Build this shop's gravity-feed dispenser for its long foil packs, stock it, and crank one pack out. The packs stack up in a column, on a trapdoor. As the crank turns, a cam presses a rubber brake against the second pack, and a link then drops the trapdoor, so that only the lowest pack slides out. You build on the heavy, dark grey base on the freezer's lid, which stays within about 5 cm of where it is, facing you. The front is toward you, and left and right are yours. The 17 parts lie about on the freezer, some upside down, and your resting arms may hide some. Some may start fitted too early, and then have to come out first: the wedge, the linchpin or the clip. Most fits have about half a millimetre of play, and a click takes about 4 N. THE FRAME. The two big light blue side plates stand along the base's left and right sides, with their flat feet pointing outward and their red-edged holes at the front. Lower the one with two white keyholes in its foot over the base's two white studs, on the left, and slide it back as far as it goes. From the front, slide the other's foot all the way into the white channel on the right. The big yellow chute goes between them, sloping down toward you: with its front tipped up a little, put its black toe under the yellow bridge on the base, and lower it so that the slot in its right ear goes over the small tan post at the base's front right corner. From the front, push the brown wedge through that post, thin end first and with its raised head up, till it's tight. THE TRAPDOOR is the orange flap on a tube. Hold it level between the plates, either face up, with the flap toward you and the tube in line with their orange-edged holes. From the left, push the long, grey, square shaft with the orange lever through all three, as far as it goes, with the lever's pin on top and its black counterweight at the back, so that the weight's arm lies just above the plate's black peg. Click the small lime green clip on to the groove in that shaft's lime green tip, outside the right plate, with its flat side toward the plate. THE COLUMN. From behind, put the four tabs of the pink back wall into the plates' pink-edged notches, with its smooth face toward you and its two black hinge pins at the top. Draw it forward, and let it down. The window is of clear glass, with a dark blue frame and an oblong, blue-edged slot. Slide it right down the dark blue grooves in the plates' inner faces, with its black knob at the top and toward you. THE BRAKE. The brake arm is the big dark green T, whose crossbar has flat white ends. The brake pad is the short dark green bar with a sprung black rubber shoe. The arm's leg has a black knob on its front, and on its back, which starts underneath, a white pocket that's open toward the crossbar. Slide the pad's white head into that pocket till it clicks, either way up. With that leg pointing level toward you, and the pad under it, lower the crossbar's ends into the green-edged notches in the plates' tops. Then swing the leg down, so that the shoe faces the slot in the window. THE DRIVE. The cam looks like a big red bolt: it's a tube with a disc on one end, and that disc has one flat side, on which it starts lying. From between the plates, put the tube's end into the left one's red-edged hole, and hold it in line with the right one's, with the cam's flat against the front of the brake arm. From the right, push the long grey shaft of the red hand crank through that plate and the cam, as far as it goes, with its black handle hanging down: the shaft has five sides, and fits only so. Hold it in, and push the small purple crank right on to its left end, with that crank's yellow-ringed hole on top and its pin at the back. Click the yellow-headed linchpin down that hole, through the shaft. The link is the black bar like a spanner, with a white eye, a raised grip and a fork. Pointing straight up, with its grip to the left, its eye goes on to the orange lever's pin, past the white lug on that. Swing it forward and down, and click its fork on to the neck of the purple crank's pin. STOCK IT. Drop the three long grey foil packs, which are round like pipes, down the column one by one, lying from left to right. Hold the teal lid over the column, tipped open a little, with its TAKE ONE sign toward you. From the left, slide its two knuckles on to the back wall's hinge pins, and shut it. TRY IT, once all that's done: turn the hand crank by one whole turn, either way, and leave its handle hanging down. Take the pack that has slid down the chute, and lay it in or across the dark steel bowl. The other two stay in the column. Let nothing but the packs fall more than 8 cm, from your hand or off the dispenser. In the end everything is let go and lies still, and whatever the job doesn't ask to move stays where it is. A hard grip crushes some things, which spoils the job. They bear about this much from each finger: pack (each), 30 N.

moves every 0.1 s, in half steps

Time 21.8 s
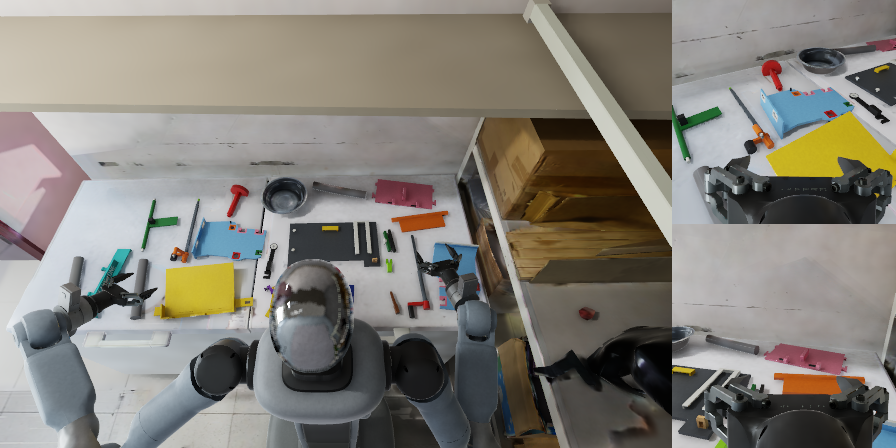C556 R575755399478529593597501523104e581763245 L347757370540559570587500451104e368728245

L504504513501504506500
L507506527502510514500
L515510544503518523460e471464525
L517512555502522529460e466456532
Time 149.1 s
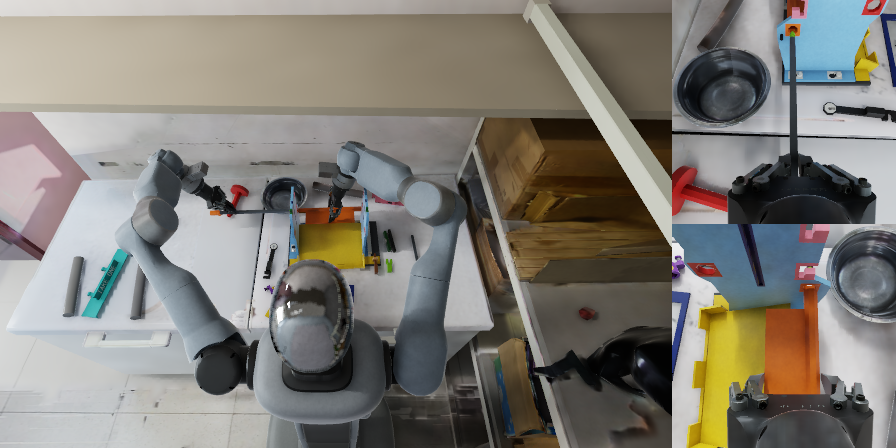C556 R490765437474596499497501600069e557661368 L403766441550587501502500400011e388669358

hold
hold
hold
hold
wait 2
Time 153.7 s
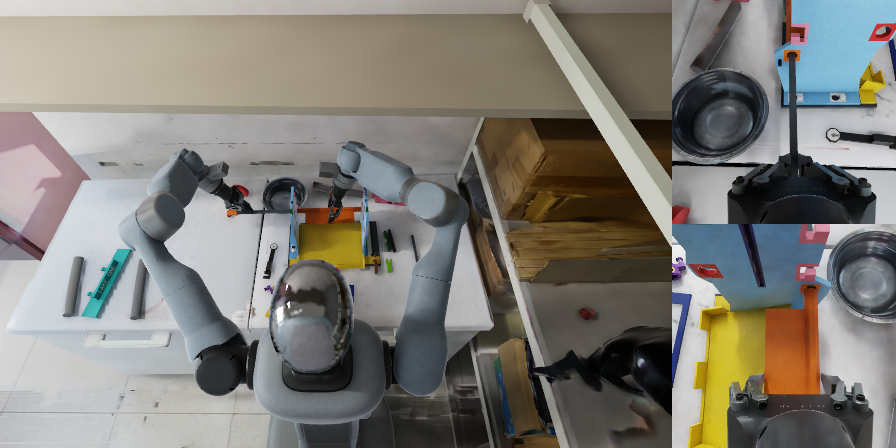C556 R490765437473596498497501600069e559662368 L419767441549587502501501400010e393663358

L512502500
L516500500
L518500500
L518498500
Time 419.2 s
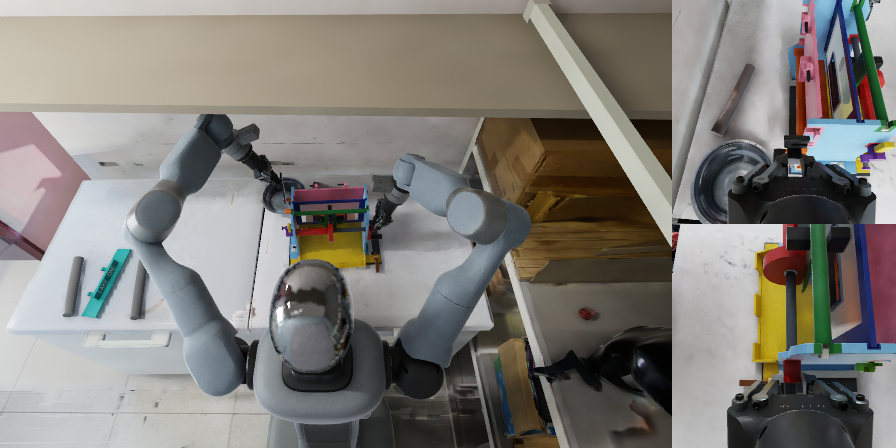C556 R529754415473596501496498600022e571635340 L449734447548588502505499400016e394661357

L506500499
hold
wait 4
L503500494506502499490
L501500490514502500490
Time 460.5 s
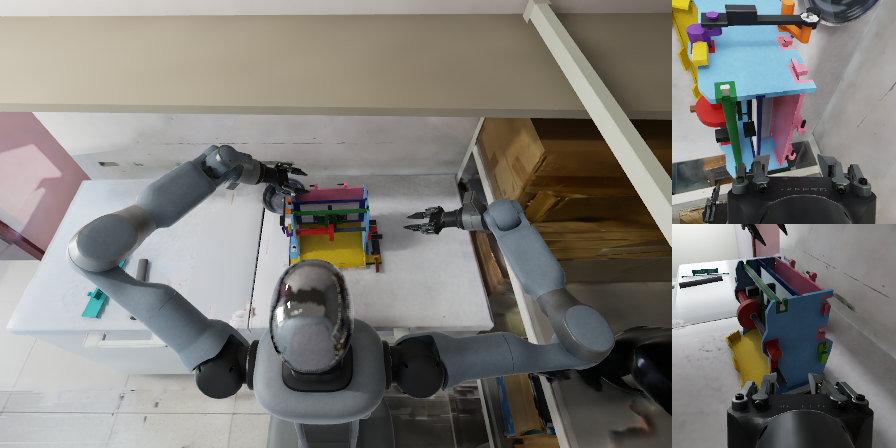C556 R554741412422555530536500593040e627692301 L474717436573560532481473594062e380649333

L435496516496482485505
L432502516496480487500
L432506514496482487500
L436514512496484487500
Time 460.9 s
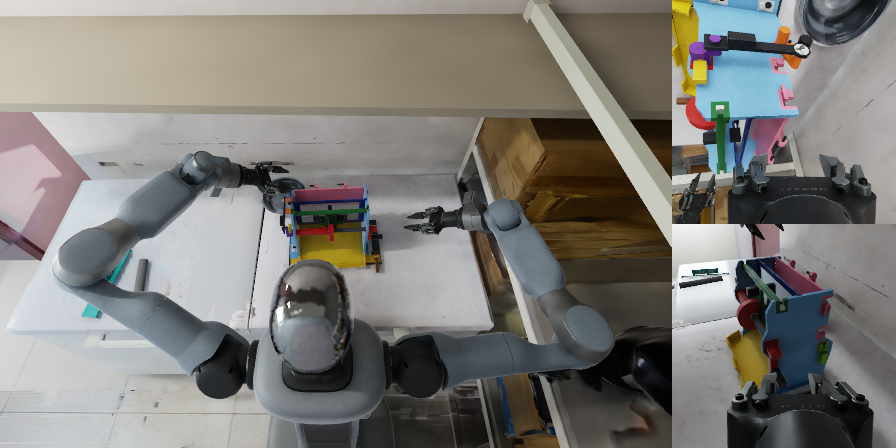C556 R554741412422555530536500593040e627692301 L460717439574554540466478592064e372654328

L434524510495482489500
L436526508495482489500
L441530503495484489500
L439536502495484491500
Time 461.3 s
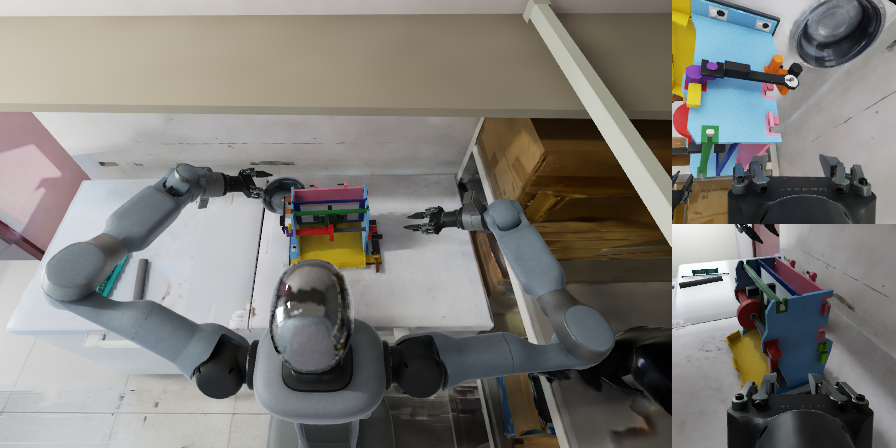C556 R554741412422555530536500593040e627692301 L447723441573550547454484587064e365661322

L441538501495484493500
L444538497497484494500
L442540495497484494500e468542466
L444540493495484493500
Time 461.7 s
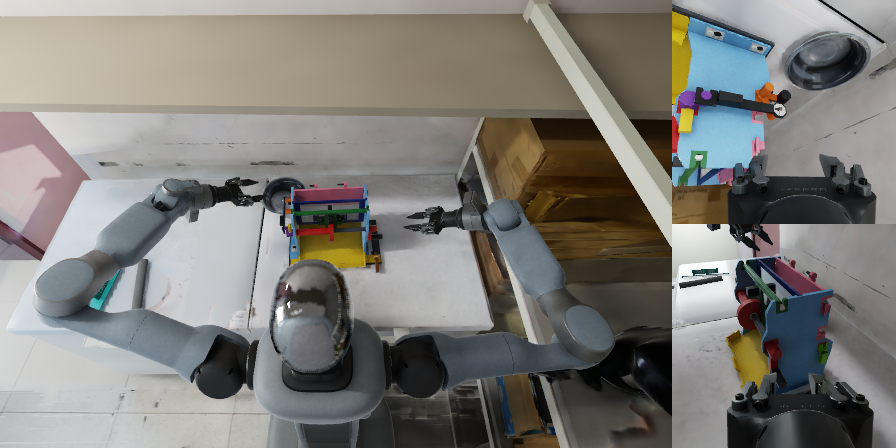C556 R554741412422555530536500593040e627692301 L434731441569548555443489581064e359668316

L444538493495484493500
L443538489497484496500
L441538489497484496500
L445536487497484496500
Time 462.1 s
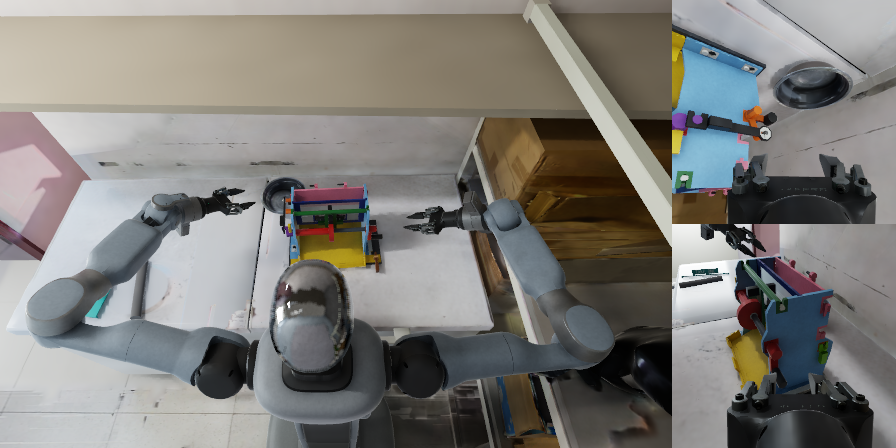C556 R554741412422555530536500593040e627692301 L422738439564547561433494574064e354677308

L443536487497484496500
L446534483497484496500
L442532483497484496500
L444528481497484496500
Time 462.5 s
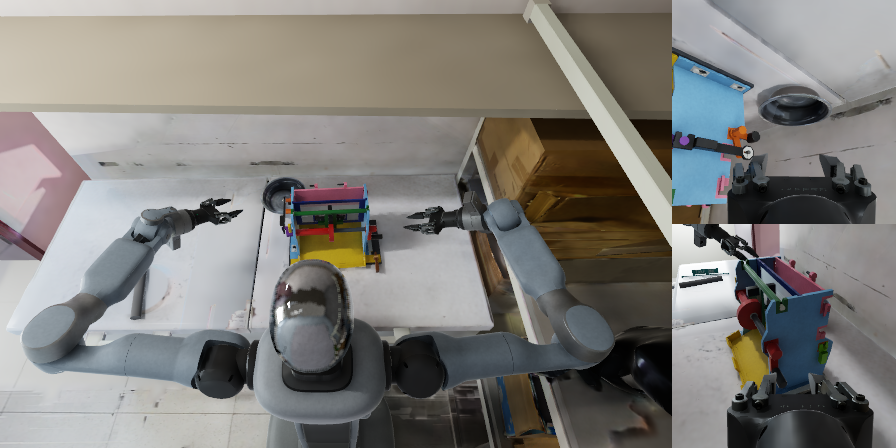C556 R554741412422555530536500593040e627692301 L409746435557548567425498566064e350688299

L450526484496484498500
L477510491501492496500
L467506488500490498500
L446522479496486499500
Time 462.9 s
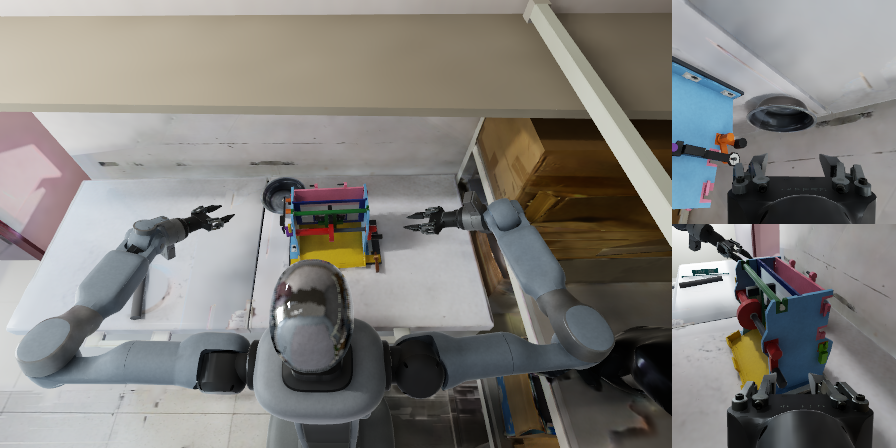C556 R554741412422555530536500593040e627692301 L400749432552547571419501559064e350688293

L439534472494484501500
L441534470496484501500
L442530468496484501500
L442528468494484499500
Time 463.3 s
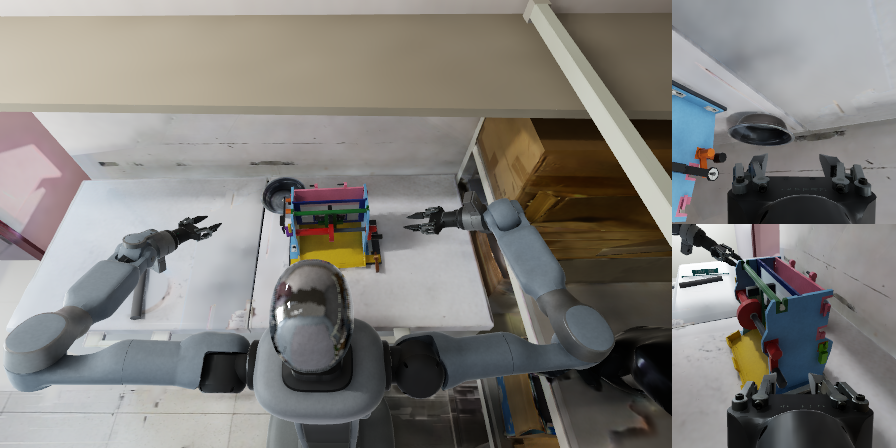C556 R554741412422555530536500593040e627692301 L388756427544549575413503549064e353675290

L444526467494484499500
L442524464496484501500
L444524465496484501500
L444524465496484501500
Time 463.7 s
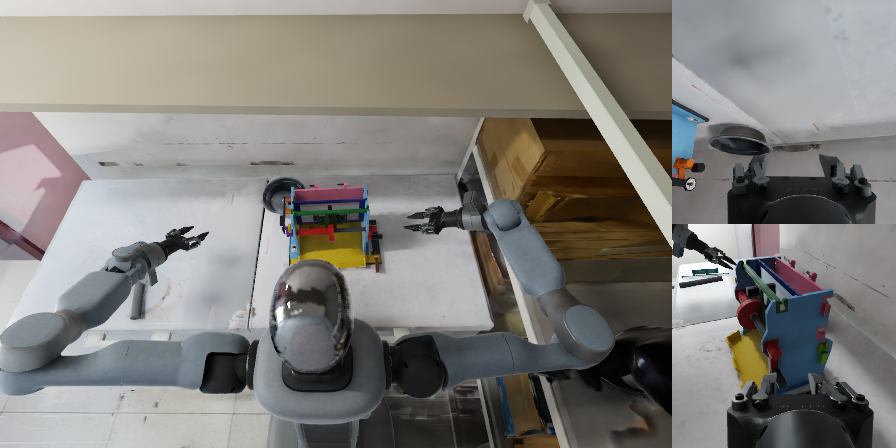C556 R554741412422555530536500593040e627692301 L376761420535552578408504538064e356668288

L444522461494484501500
L444520461494486501500e518464498
L444518461496486503500
L441524456494484503500
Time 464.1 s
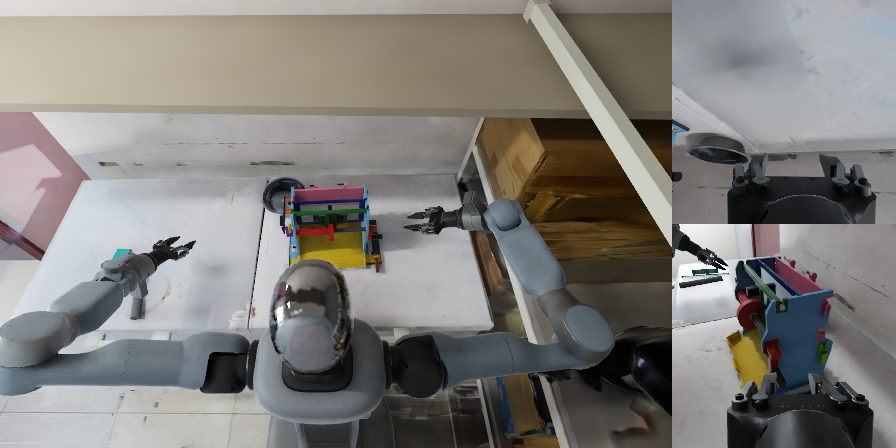C556 R554741412422555530536500593040e627692301 L364764412525555580404504528064e359661287

L445522457494484501500
L447516457494484501500
L445516455494484503500
L447516457496486503500
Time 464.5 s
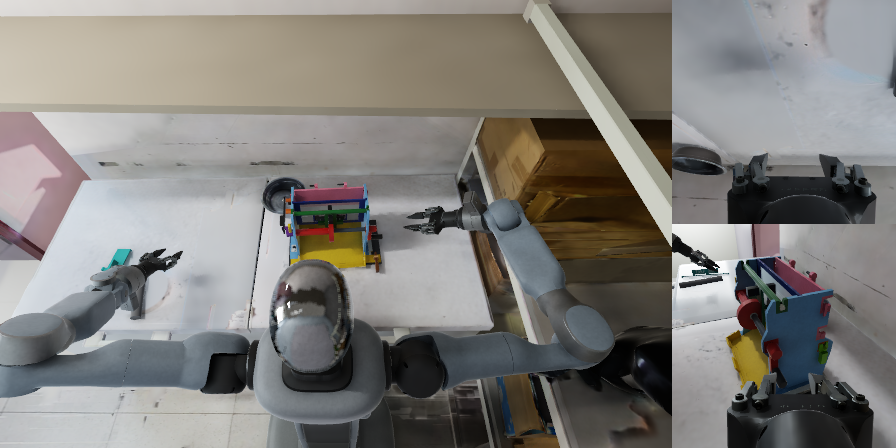C556 R554741412422555530536500593040e627692301 L353768403516558580401504516064e362657285

L447516455496486501500
L445516453494484503500e515476506
L445514455494484503500e515476508
L450518451494484503500
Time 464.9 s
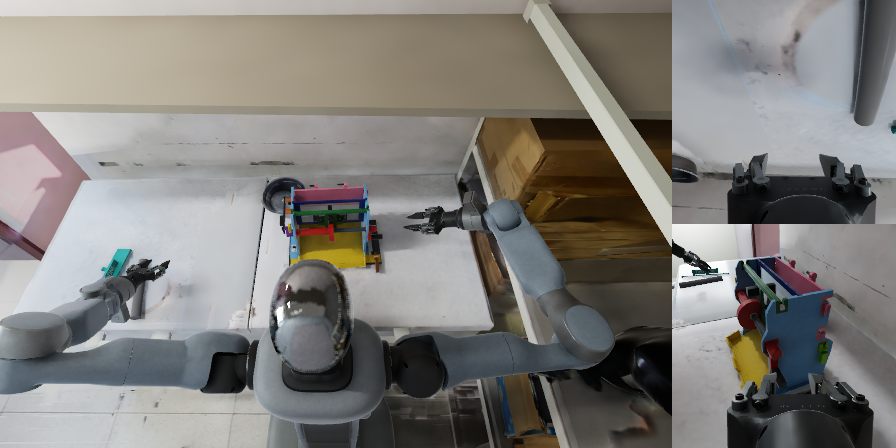C556 R554741412422555530536500593040e627692301 L342771394506561579400503505064e364653285

L450522447492484503500
L452518450492486503500
L452520450494486503500
L450524447494486503500
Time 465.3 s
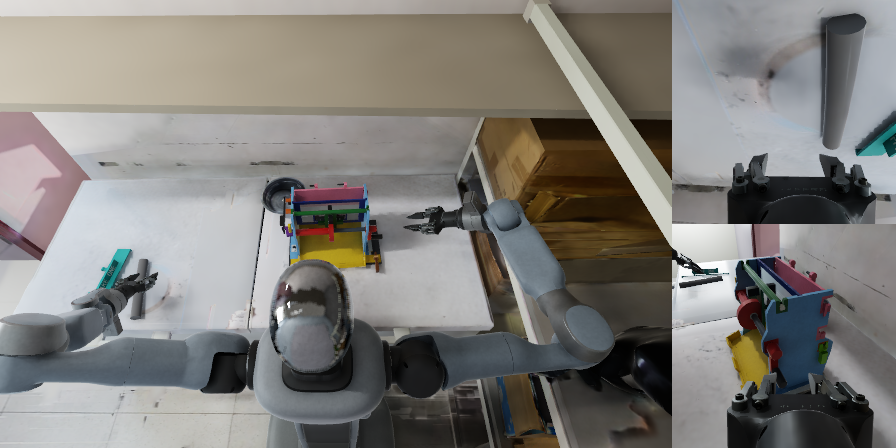C556 R554741412422555530536500593040e627692301 L334775385498565576400502496064e366652285

L454522452494486503500
L468512470496490501500
L477514475496494501500e502496512
L477518475496494501500e500498514
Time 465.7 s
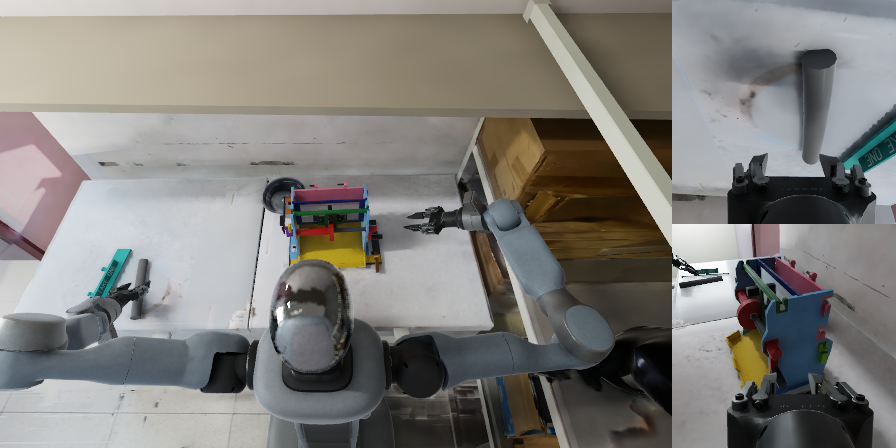C556 R554741412422555530536500593040e627692301 L327779377492568573401501488064e366651286

L479518473494494501500
L484514480496494501500
L486514484
L490512485498496500500
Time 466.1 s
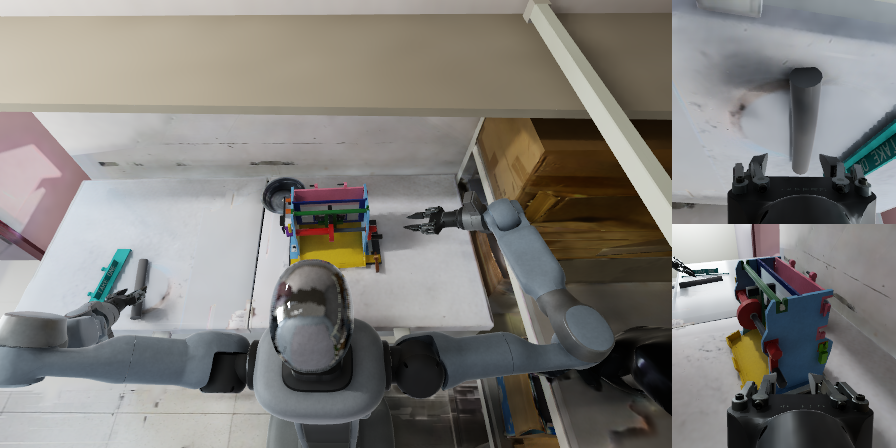C556 R554741412422555530536500593040e627692301 L324781374489569571401500485064e365651287

L490510487
L491508489498498502500
L491510489498496502500
L491510489
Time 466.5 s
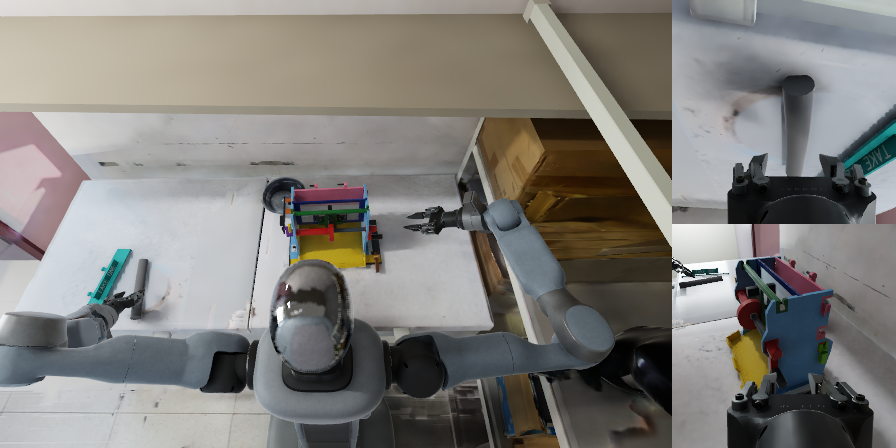C556 R554741412422555530536500593040e627692301 L322783372487570571401499483064e365652287

L495508489
L497504494
hold
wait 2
L492522519498498500500
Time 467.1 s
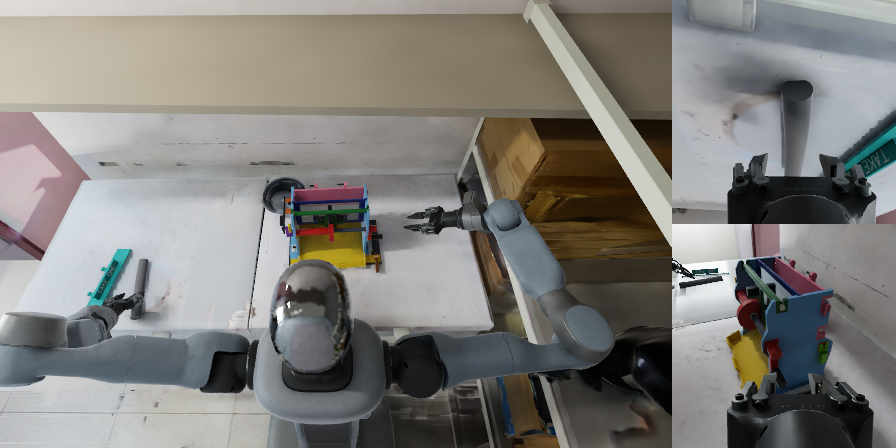C556 R554741412422555530536500593040e627692301 L321784371487570570402499482064e365653288

L487542539496496499500
L494530531
L493518523
L491524525
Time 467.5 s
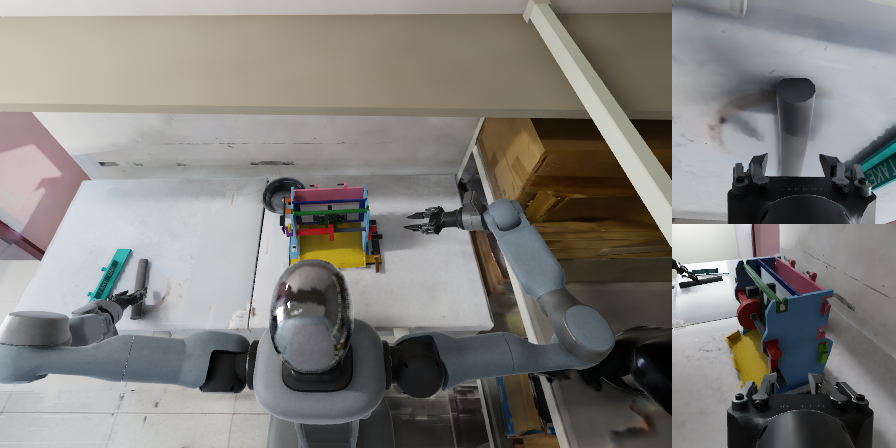C556 R554741412422555530536500593040e627692301 L320791377486571569402499481064e361659290

L497522524
L496512516
L497504508
hold
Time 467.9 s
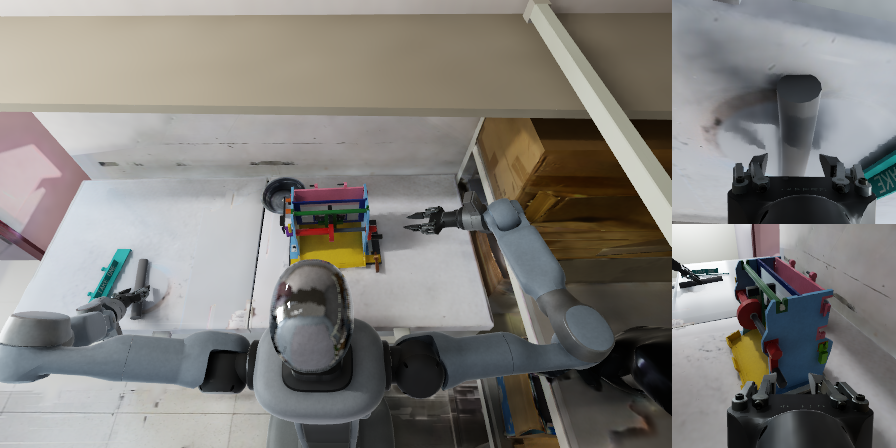C556 R554741412422555530536500593040e627692301 L319793380486571569402499481064e359662290

L500500500500500500494
L500500500500500500494
L500500502500500500488
L500500502500500500488
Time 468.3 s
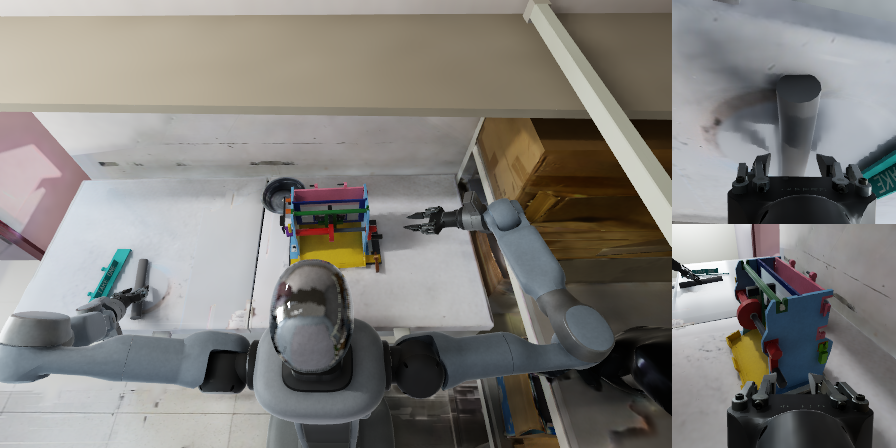C556 R554741412422555530536500593040e627692301 L319793380486571569402499481055e359662290

L500500500500500500488
L500500500500500500488
L500500500500500500488
L500500500500500500488
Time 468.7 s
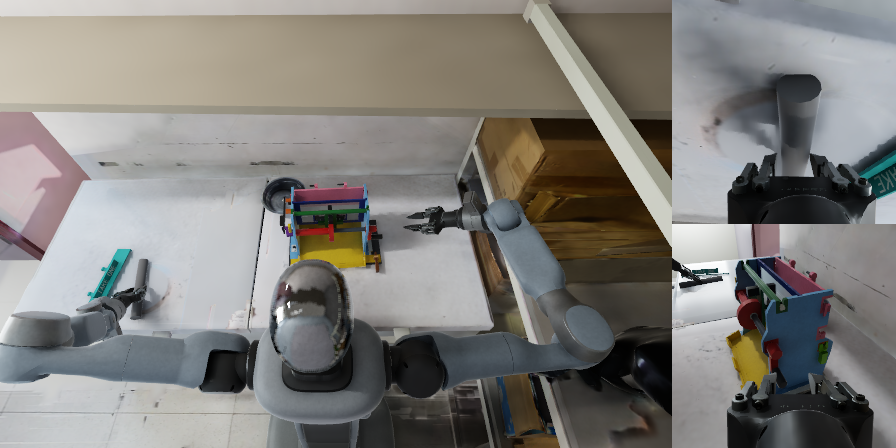C556 R554741412422555530536500593040e627692301 L319793380486571569402499481039e359662290

L500500500500500500488
L500500500500500500488
L500500500500500500488
L500500500500500500490
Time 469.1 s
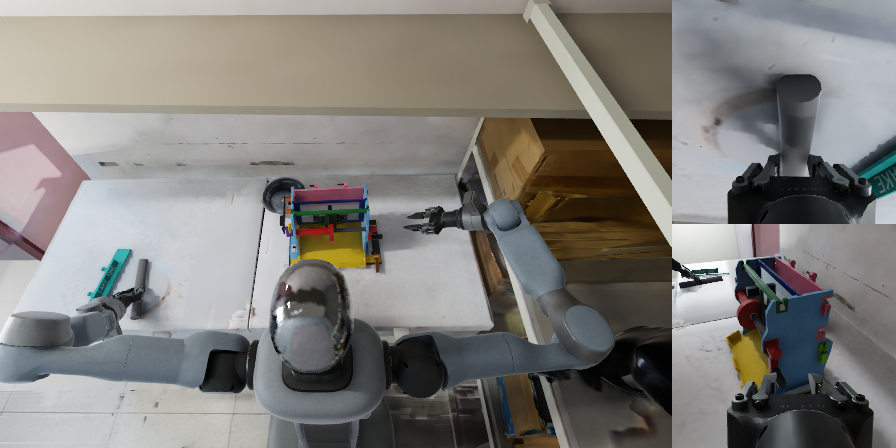C556 R554741412422555530536500593040e627692301 L319793380486571569402499481031e359662290

L500500500500500500492
L500500500500500500494
L500500500500500500494
L500496500500500500504
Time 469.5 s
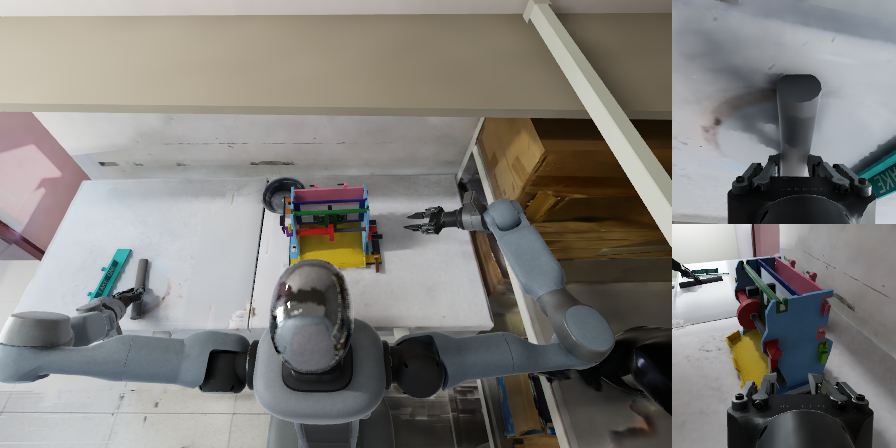C556 R554741412422555530536500593040e627692301 L319793380486571569402499481031e359662290

L500492500
L500480500
L500470502
L500464502
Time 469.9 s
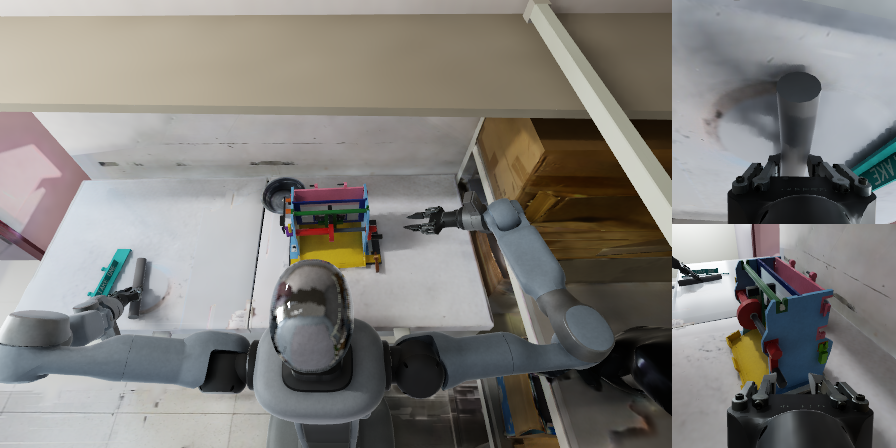C556 R554741412422555530536500593040e627692301 L319789380486571569402499481031e360659290

L502464502
L502476502e511480505
L502490502e505490509
hold
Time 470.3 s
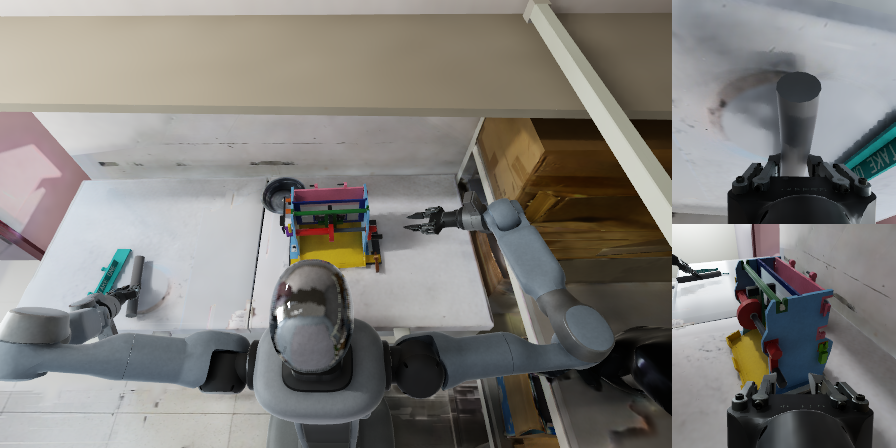C556 R554741412422555530536500593040e627692301 L319786380486571569402499481031e362656290

L502498502
L501496504
L502496502
hold
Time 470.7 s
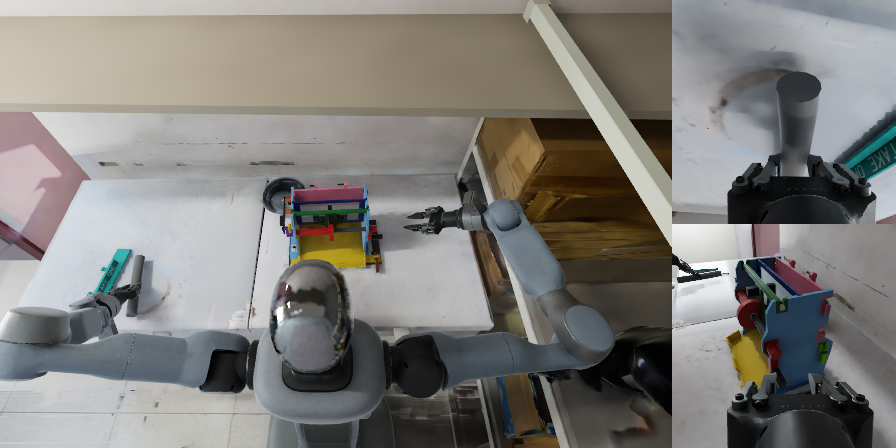C556 R554741412422555530536500593040e627692301 L319786380486571569402499481031e362656290

hold
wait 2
L516492514500506500500
L533484526500512500500
L546474538502516500500
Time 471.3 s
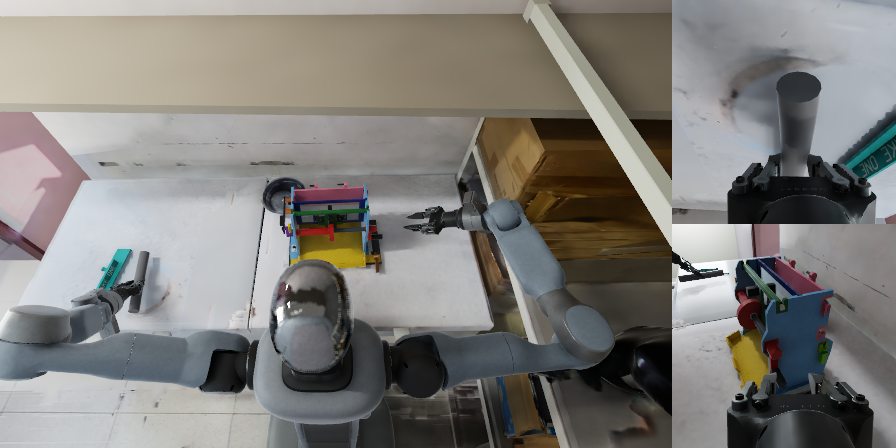C556 R554741412422555530536500593040e627692301 L323783384490571570401499487031e363655291

L552474539502518500500
L554472539500518500500
L552472539500516500500
L553470541502518500500
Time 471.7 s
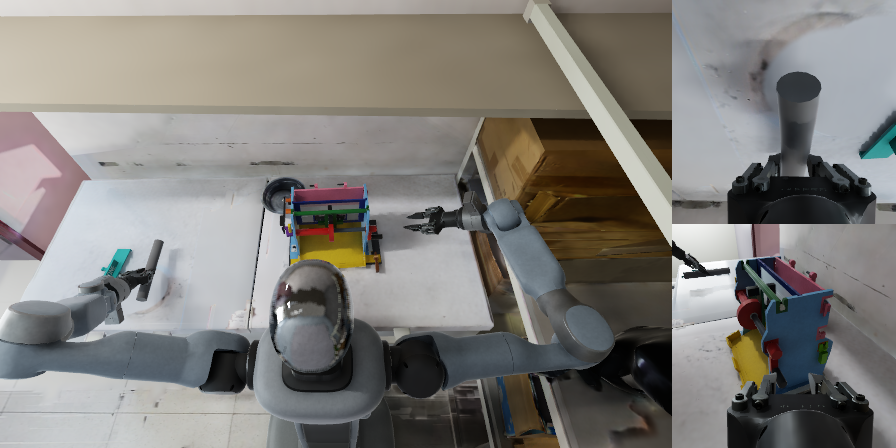C556 R554741412422555530536500593040e627692301 L334777392499570571400499499031e365652291

L554474537502518500500
L552472537502516500500e510486515
L554472537502518500500e512484518
L554472537502518500500
